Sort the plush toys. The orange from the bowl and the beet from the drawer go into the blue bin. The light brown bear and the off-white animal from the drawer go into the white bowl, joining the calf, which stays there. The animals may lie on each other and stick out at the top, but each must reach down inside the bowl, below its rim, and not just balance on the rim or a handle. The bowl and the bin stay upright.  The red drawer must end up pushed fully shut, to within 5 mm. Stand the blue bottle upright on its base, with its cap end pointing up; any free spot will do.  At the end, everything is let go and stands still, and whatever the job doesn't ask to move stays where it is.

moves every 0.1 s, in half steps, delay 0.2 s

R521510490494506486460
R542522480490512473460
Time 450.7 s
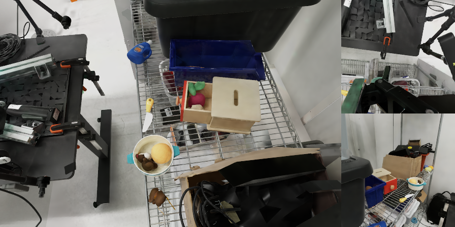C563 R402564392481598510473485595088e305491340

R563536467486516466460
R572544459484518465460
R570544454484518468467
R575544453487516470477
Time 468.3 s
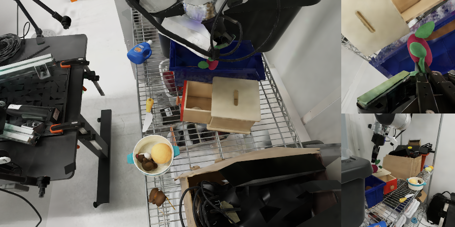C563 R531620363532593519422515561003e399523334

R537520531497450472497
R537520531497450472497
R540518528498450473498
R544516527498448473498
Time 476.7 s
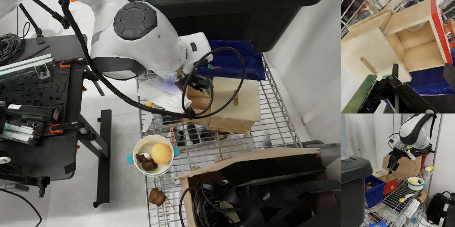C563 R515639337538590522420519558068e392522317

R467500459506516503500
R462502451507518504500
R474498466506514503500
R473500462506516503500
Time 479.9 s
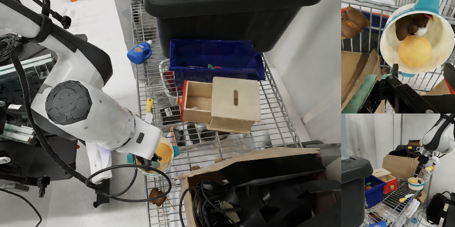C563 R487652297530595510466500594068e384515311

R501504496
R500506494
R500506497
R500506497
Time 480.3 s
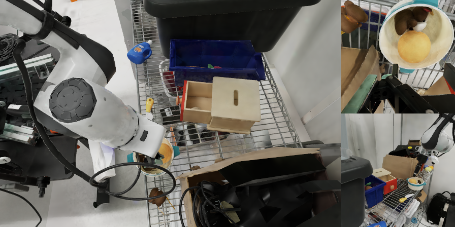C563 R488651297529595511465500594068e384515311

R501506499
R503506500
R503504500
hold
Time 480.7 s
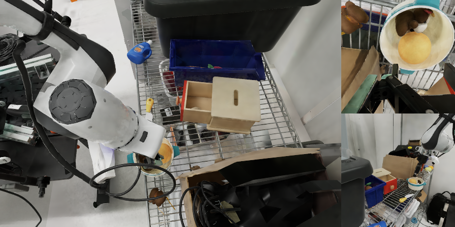C563 R488651297529595511464500593068e384515311

hold
hold
hold
hold
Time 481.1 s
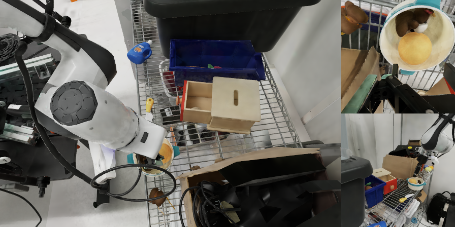C563 R488652297529595511464500593068e385516310

R503528500
R504554501
R506554500
R510560499
R514558497
R514542497
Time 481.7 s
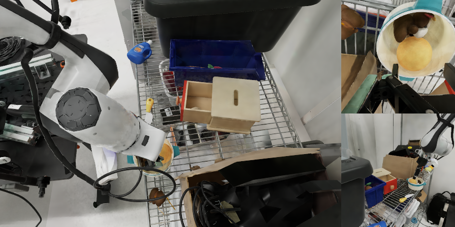C563 R487658298529595513465498593068e387520309

R516540499
R517536500
R514534500494500497500
R513526499494500497500
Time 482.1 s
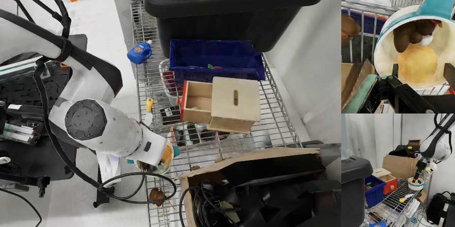C563 R488665298529595513465498594068e389524307

R511524500494500497500
R510522499
R510520499
R510522499
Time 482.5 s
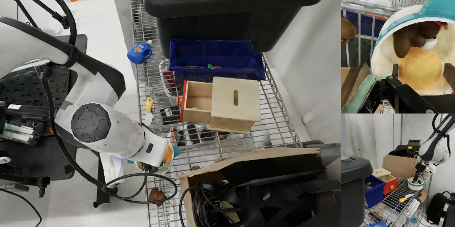C563 R489668298529595513465498594068e391527307

R510522499
R510520499494498500500
R508516497494498500500
R507510499494498500500
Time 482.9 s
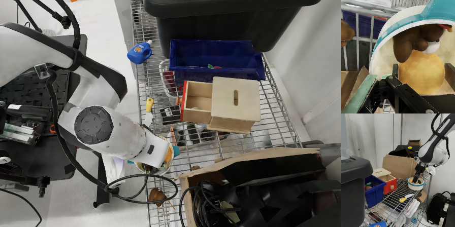C563 R489671298529595513466498594068e392529307

R506506497494498500500
R504502499494498500500
R504502499494498500500
hold
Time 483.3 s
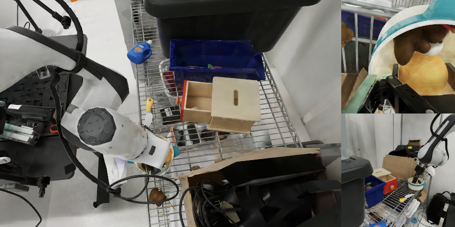C563 R490672298529595513465498594068e393530307

hold
hold
hold
hold
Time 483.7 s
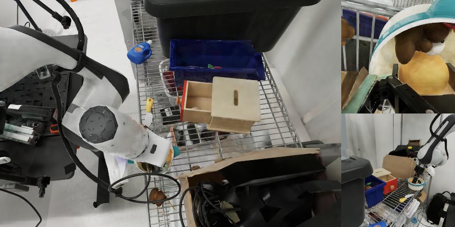C563 R490672298529595511463500593068e394530308

hold
hold
hold
hold
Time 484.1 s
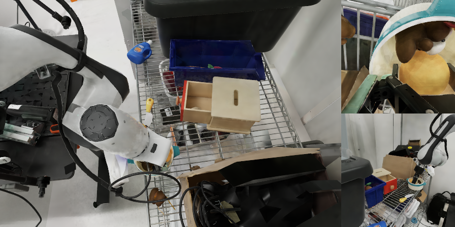C563 R491672298529595511464500593068e394530308

hold
R499500501501500499460
R499500501501500499460
R497500500500500500460
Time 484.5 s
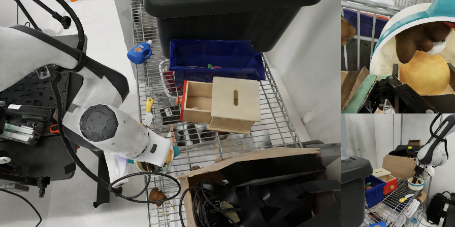C563 R491672298529595511465500594065e394530308

R493506499500500500460
R493506499500500500460
R493506499500500500460
R493506499
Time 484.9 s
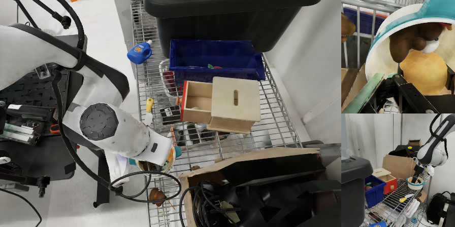C563 R491671298530595511465500594055e394530308

R493506499
R493506499
R493506499
R493506499
R493506499
R493506499
R493506499
R492474497
R487442496
R484396496500498500490
R482352499501494501490
R485356521503478500490
R486376540504462499490
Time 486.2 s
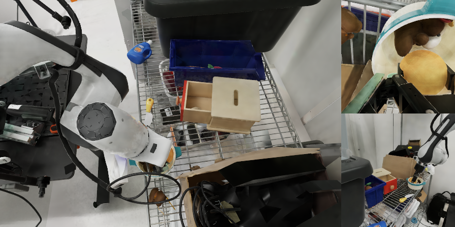C563 R492665296531594510465502594055e391526308

R492410565506452497490
R500438582506448497490
R503458574504456496490
R512462579503458497490
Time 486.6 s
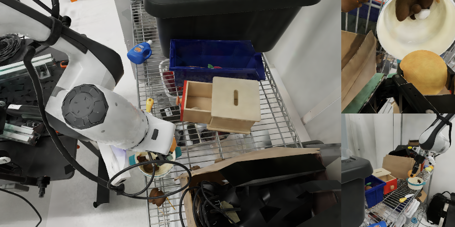C563 R494650302531593517450501586055e385519308

R519462583503460497490
R526460590504460496490
R524464566503468497490
R530464566503470497490
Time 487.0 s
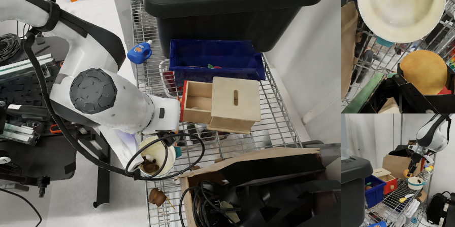C563 R496647314530593524435501576055e385518308

R534468568503468497490
R541468583504466496490
R537472571504472496490
R540472573504472496490
